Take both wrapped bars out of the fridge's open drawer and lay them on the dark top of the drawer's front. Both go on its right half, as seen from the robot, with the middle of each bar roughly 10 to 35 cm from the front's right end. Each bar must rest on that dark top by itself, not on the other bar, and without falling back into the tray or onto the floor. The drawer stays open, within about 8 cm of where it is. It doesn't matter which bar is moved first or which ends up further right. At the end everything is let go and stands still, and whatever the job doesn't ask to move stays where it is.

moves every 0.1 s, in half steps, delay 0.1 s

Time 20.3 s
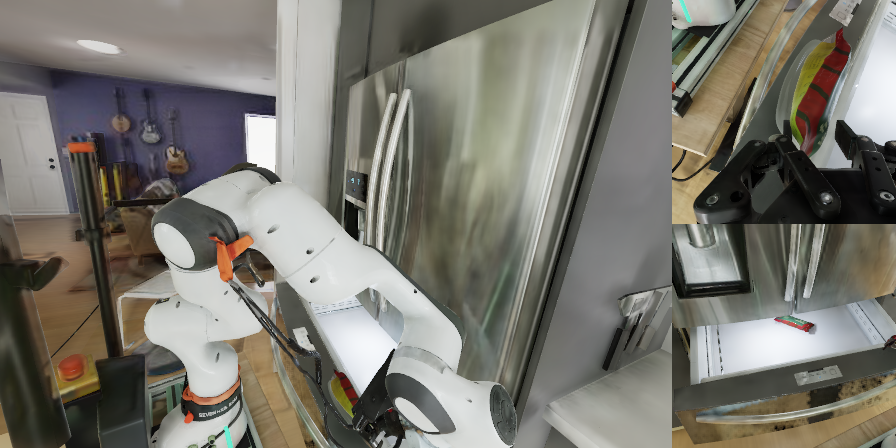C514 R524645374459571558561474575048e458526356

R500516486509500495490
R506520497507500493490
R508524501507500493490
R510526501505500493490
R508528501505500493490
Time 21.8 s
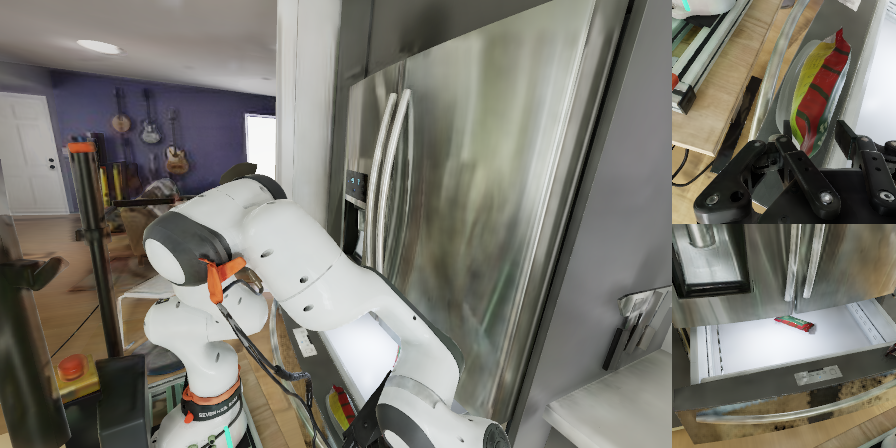C514 R523653371462570561565473571048e459529351

R504500503
R504498503
R501498504
R501496504
R501496504
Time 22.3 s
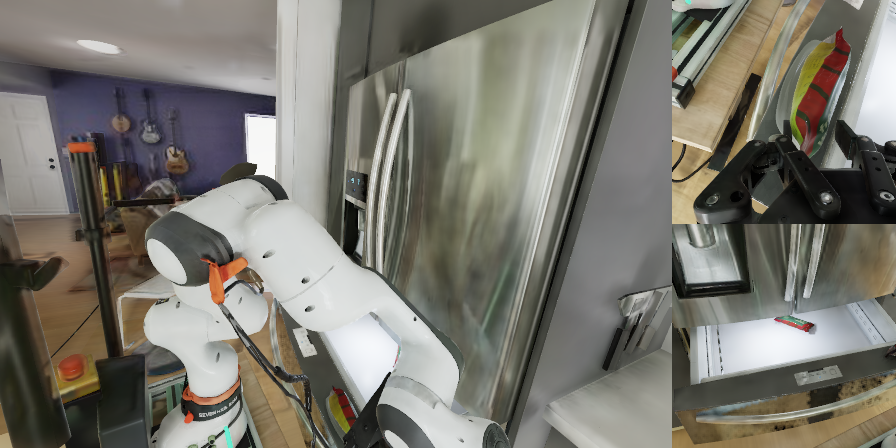C514 R523654370463570560563472572048e459529351

R501498504
hold
hold
hold
hold
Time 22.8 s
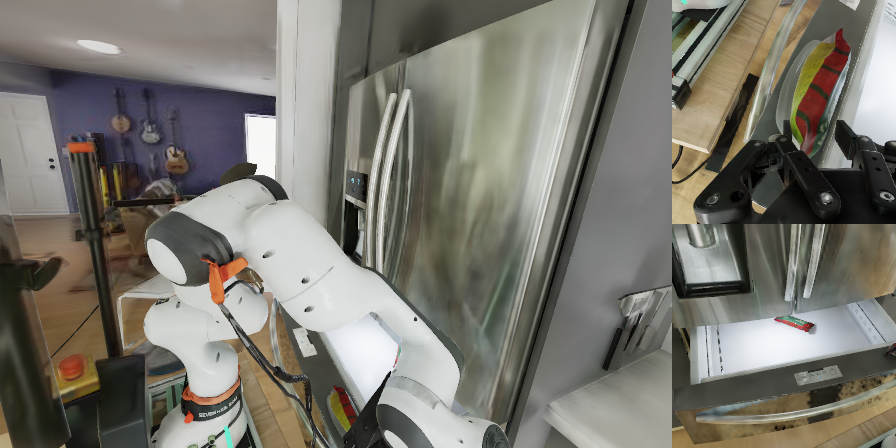C514 R524653371463570561564471571048e459529351

R498508500
R498516500
R498518500
R500516500
R500514500
R500512498
R502510498500498500540
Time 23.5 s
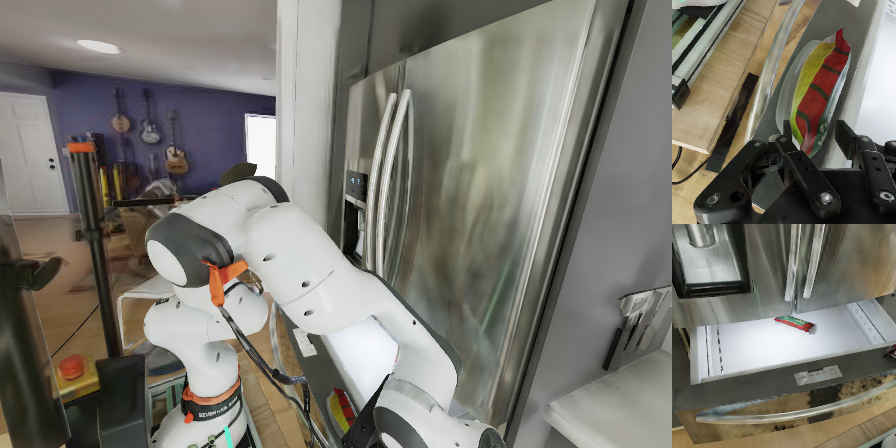C514 R523655371464570562564471571048e460529351

R502508498500498500540
R502508498500498500540
R502506498500498500532
R503504496500498500523
R503502496500498500513
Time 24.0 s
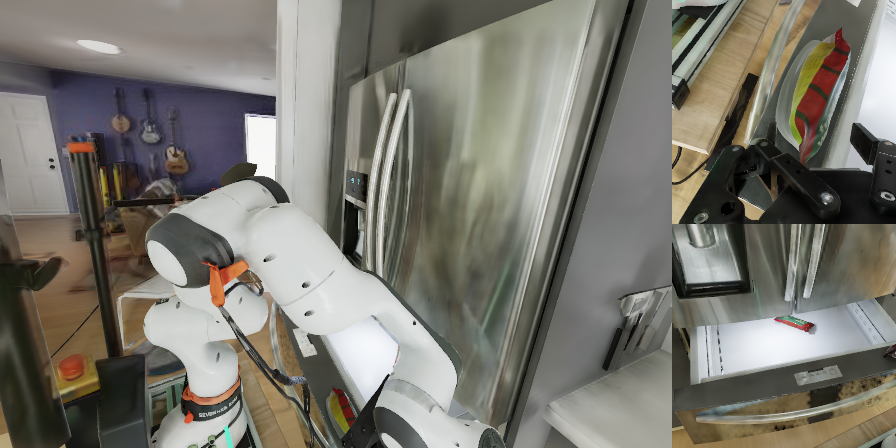C514 R523655371464570562564471571080e460529351

R510496487
R519488476
R534476456498500500500
R544466441496498499500
R563462450484494498500
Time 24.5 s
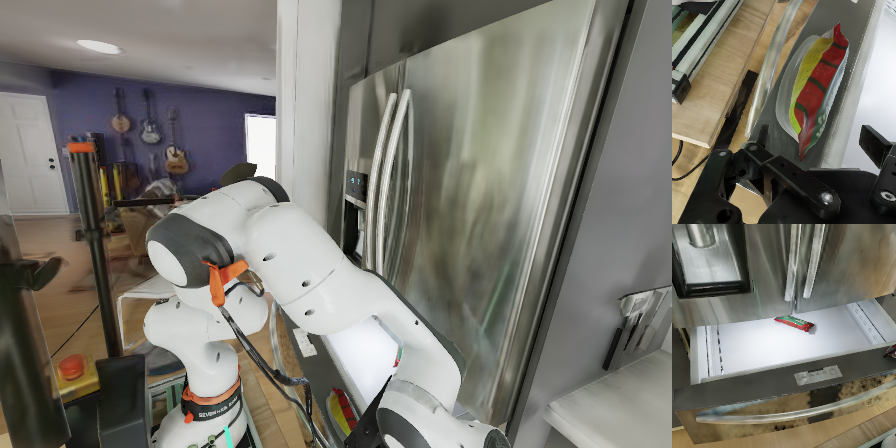C514 R526654369465571561564470571088e460530351

R580464464475490495500
R565474481474490496500
R559488510470490498500
R554502532464490495500
R549508537463490493500
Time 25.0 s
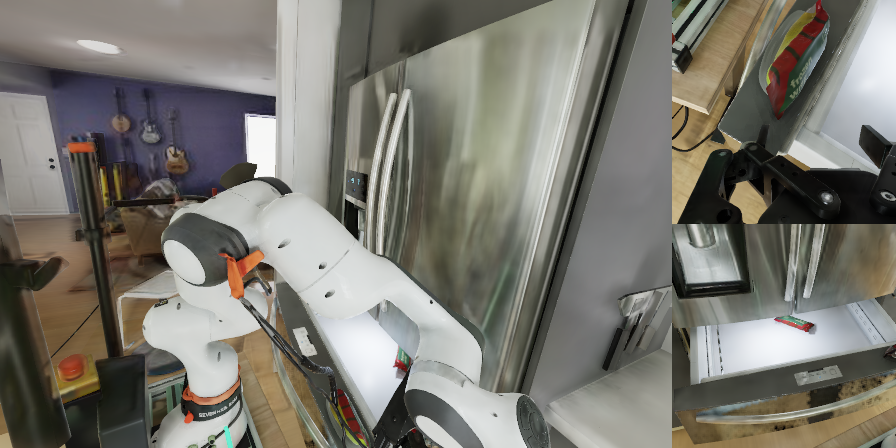C514 R538649367467578553560474576088e463530354

R544516548463488491500
R535524555461488491500
R529530554463488489500
R524538558463490487500
R522542560464490485500
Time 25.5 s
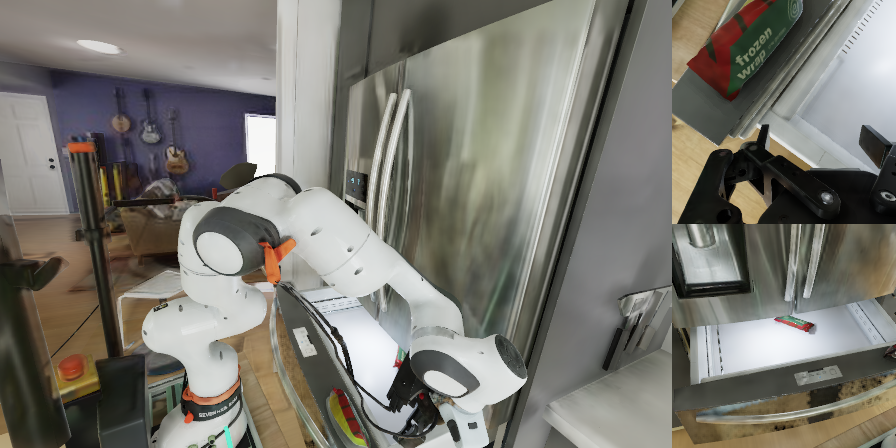C514 R548653379470589536552484584088e468528361

R520542557466490485500
R516546559466488481500
R516548557468488480500
R515548553470488480500
R515554551471486476500
